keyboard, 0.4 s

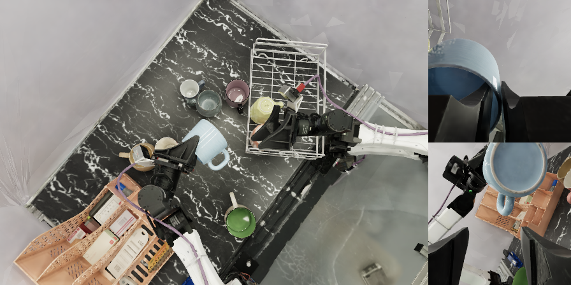R 121 754 112, -99 -14 -3, -14 88 46, 60. L -55 719 105, 28 7 96, -23 -96 14, 6. Camera 1057, 0 99 13, 100 0 0

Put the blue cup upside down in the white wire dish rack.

R> a15 r7 s14 k4 j3 x1 L> a2 w1 l1 x6
